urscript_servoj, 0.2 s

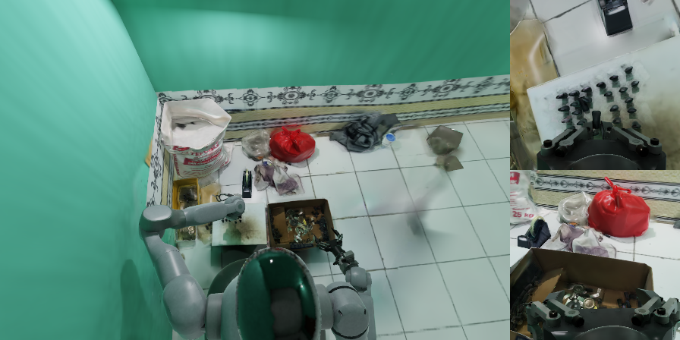R joints -106 76 55 116 9 -13 -32, 315 -324 255, 80 24 -55, 29 -96 2, 97. L joints -10 -57 81 -89 -131 32 -58, 442 154 167, 14 14 -98, -30 -94 -18, 10. Camera 46 35 1534, 44 -2 -90, -4 -100 0
servoj([-1.8557, 1.3274, 0.9637, 2.0189, 0.1568, -0.2338, -0.5654]) # right
rq_move(0) # right
servoj([-0.1815, -0.9923, 1.4219, -1.5588, -2.2785, 0.5574, -1.0069]) # left
rq_move(228) # left

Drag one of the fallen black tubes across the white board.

servoj([-0.1608, -1.0172, 1.3886, -1.5409, -2.3604, 0.4648, -1.0682]) # left
rq_move(237) # left
